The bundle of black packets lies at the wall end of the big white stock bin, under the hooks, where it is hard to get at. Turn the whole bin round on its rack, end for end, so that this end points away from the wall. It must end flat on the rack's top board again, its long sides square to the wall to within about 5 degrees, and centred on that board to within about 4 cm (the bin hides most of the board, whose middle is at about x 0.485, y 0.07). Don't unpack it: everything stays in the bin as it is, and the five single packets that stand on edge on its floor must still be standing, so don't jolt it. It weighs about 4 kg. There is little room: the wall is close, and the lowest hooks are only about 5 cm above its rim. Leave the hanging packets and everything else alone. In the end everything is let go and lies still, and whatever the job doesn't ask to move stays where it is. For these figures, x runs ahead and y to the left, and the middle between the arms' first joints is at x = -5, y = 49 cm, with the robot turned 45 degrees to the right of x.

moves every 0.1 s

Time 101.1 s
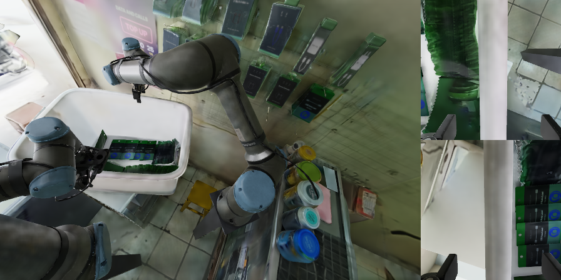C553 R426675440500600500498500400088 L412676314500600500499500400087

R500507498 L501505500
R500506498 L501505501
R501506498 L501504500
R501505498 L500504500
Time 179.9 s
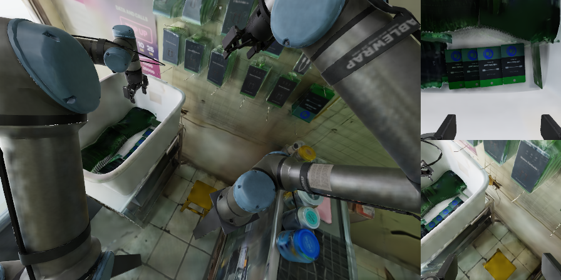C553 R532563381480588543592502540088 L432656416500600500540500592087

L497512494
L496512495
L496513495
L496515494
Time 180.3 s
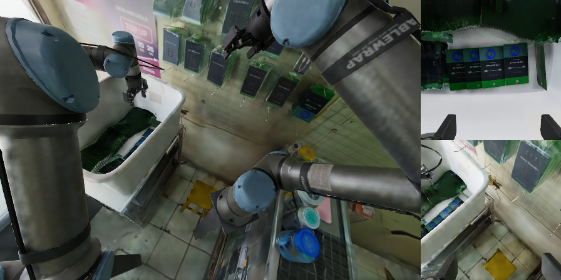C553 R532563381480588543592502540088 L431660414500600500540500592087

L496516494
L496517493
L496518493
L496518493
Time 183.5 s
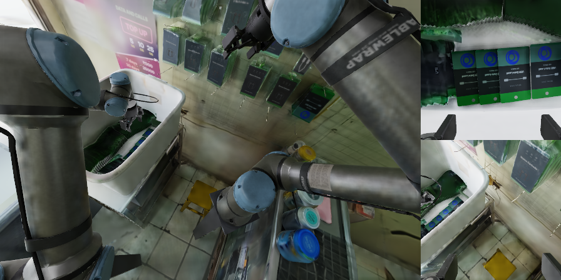C553 R533563381480588543592502540088 L424695400500600501540500592087

L498507497
L499507497
L498508497
L498508496
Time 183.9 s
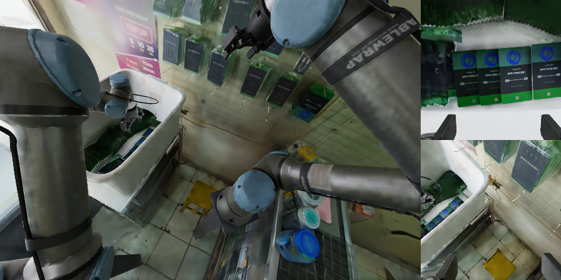C553 R533563381480588543592502540088 L424697399500600501540500592087

L498507497
L499506497
L499506497
L499506497
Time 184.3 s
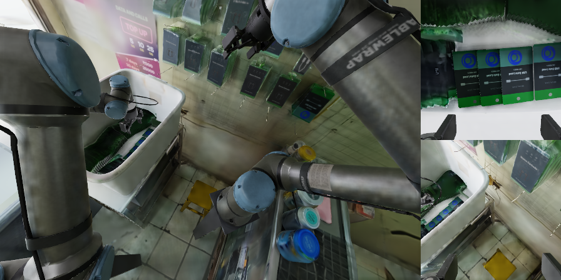C553 R533563381480588543592502540088 L423698398500600501540500592087

L498506498
L499506498
L499506498
L499505497
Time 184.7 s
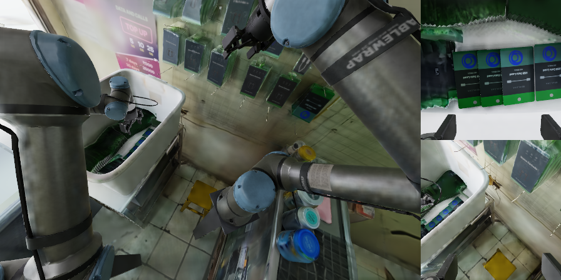C553 R533563381480588543592502540088 L423699398500600501540500592087

L499505497
L498505497
L498505498
L499506497
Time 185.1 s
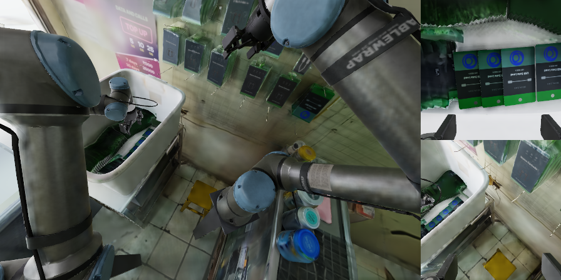C553 R533563381480588543592502540088 L423700398500600501540500592087

L499506498
L499505498
L499504498
L499503499
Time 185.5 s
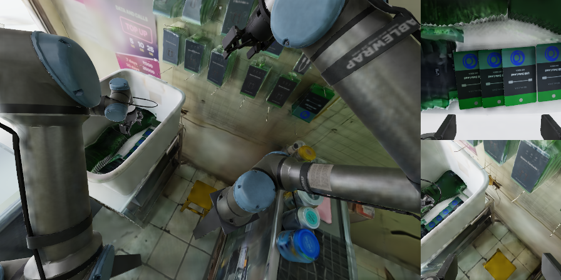C553 R533563381480588543592502540088 L423700397500600500540500592087

L499503499
L499502499
hold
hold
L502502505
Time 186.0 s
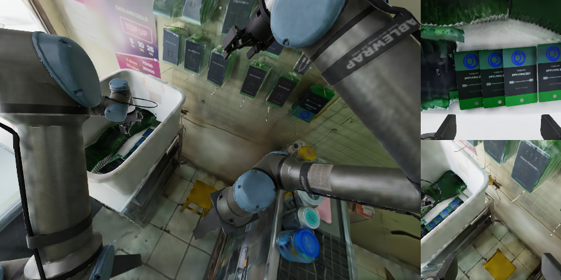C553 R532563381480588543592502540088 L423701397500600500540500592087

L505502511
L507502515
L507501512
L506502512
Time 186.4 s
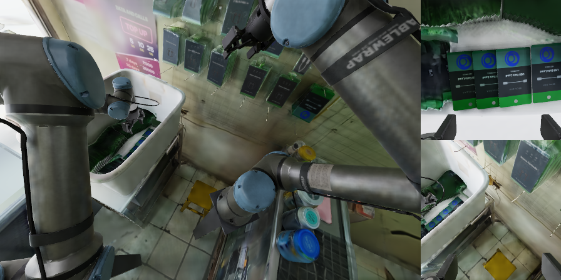C553 R532563381480588543592502540088 L424702402500600500540500592087

L507502513
L508502515
L508502514
L508502514
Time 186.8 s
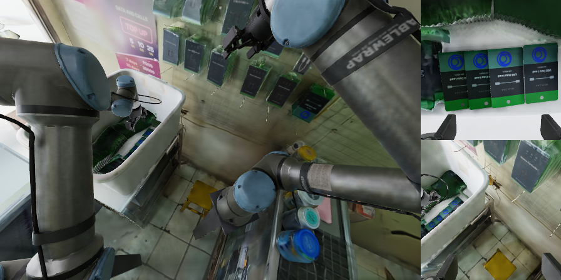C553 R532563381480588543592502540088 L426702407500600500540500592087

L508502515
L508502515
L508502515
L508502514
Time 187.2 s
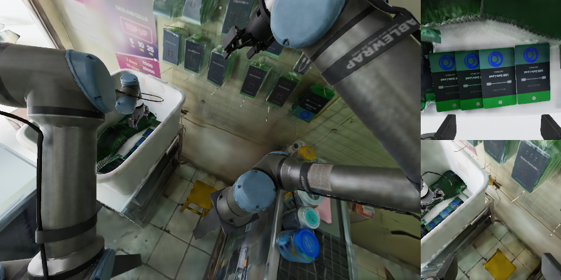C553 R532563381480588543592502540088 L429703412500600500540500592087

L508502514
L508502514
L508502515
L508502515
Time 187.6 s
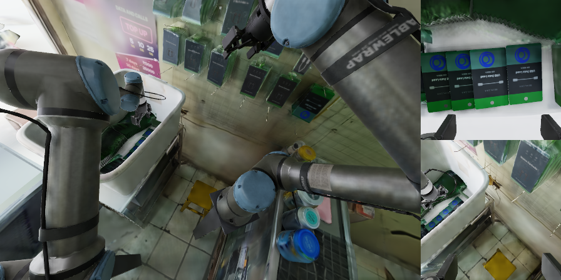C553 R532563381480588543592502540088 L431704418500600500540500592087

L508502515
L508502514
L508502514
L508502513
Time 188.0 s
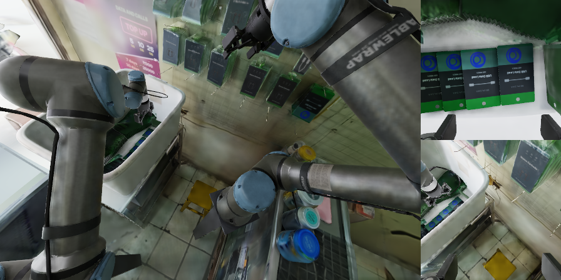C553 R532563381480588543592502540088 L433705423500600500540500592087

L507502512
L507502511
L506502510
L506501509
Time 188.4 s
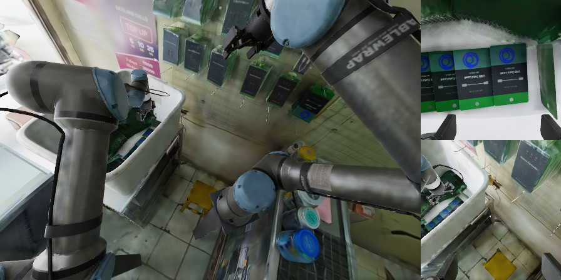C553 R532563381480588543592502540088 L435705427499600500540500592087

L505501508
L506501507
L505501506
L505501505
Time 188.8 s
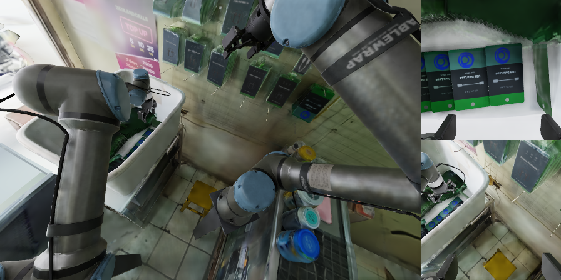C553 R532563381480588543592502540088 L436705430499600500540500592087

L504501504
L504501504
L504500504
L504500504
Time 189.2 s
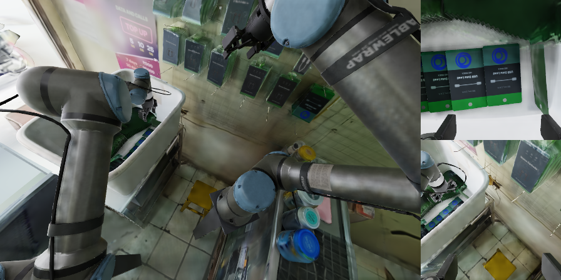C553 R532563381480588543592502540088 L437706431499600500540500592087

L504500504
L504501504
L504501503
L503501502
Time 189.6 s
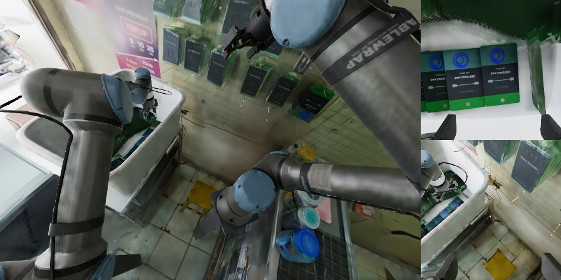C553 R532563381480588543592502540088 L437706433499600500540500592087

L503500502
L503500503
L503500503
L503501502
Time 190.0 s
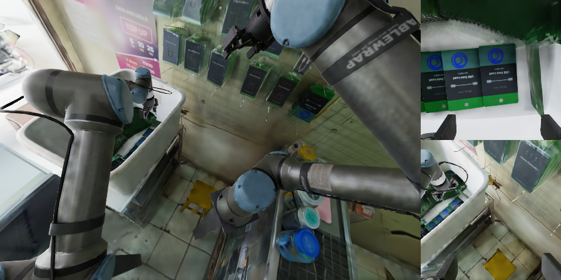C553 R532563381480588543592502540088 L437706434499600500540500592087

L504501502
L504501502
L504500503
L503500502
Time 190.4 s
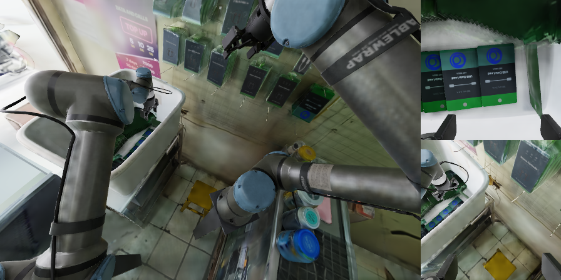C553 R532563381480588543592502540088 L438706435499600500540500592087

L503500502
L503500501
L503500501
L502500500
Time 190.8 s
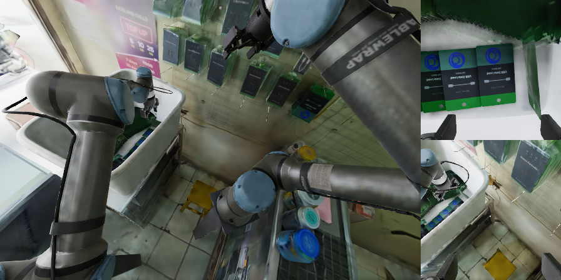C553 R532563381480588543592502540088 L438706435500600500540500592087

L502500500
hold
hold
hold
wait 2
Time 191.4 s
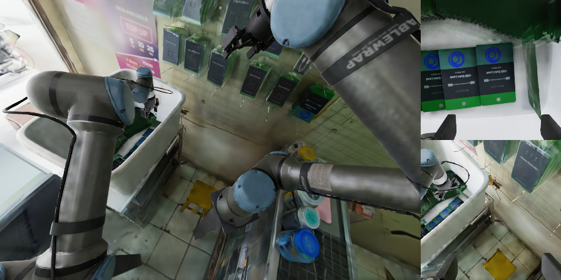C553 R532563381480588543592502540088 L439706435500600500540500592087

L502505504501500499472
L503509508501499499472
L504511510502498499474
L504510510501498500491
